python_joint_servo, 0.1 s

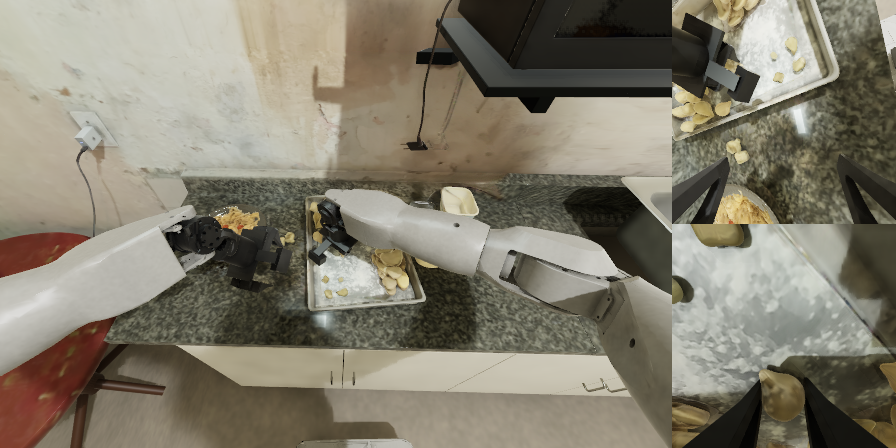R joints -62 -17 85 73 31 -12 81, 618 42 18, 9 -9 -99, 70 72 0, 33. L joints 50 72 -67 -120 3 20 52, 486 206 158, 24 -41 -88, -90 25 -36, 88. Torso joints -81. Base. Head 0 50. Camera 163 62 691, 64 0 -77, -1 -100 -1
right.servo_j([-1.077, -0.295, 1.476, 1.271, 0.544, -0.215, 1.409])
right.gripper.move(0.033)
left.servo_j([0.866, 1.249, -1.177, -2.092, 0.055, 0.353, 0.904])
left.gripper.move(0.088)
torso.move(-0.081)
base.move(0.000, 0.000, 0.000)
head.move(0.000, 0.874)

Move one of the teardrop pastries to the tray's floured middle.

right.servo_j([-1.078, -0.293, 1.476, 1.264, 0.544, -0.214, 1.406])
right.gripper.move(0.041)
left.gripper.move(0.090)
head.move(0.000, 0.877)
